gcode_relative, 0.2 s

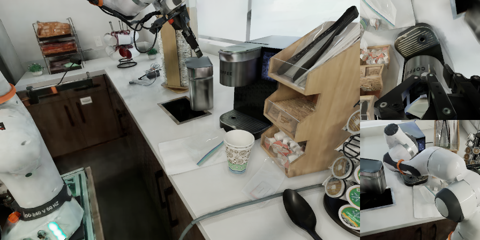R 596 131 320, 41 -19 -89, 42 91 0, 20. Camera 192 -551 488, 35 80 -49, 89 -45 -10

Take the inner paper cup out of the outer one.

G91 G1 X-10.2 Y-52.4 Z-14.0 A1.8 B4.4 C-0.1 S29.6
